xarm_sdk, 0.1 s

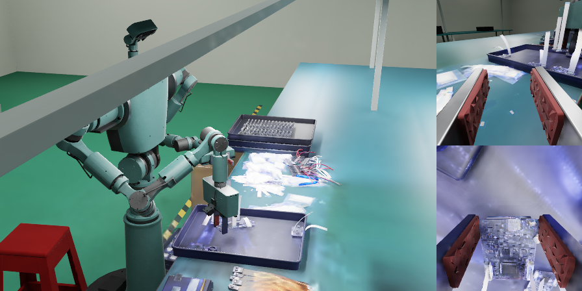R 459 -323 55, 1 1 -100, -77 64 0, 40. L 344 73 104, 76 -65 0, -65 -76 -1, 28. Camera 942 -1678 852, -32 88 -34, 94 34 0
right.set_servo_cartesian([458.8, -322.9, 55.0, -179.8, 0.6, -129.9])
right.set_gripper_position(399)
left.set_servo_cartesian([344.1, 73.3, 104.0, -70.2, -89.7, -150.6])
left.set_gripper_position(273)

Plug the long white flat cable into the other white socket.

right.set_servo_cartesian([457.5, -325.9, 26.4, -179.7, 0.2, -130.2])
right.set_gripper_position(0)
left.set_servo_cartesian([343.2, 70.8, 103.7, -15.4, -89.6, -205.6])
left.set_gripper_position(278)
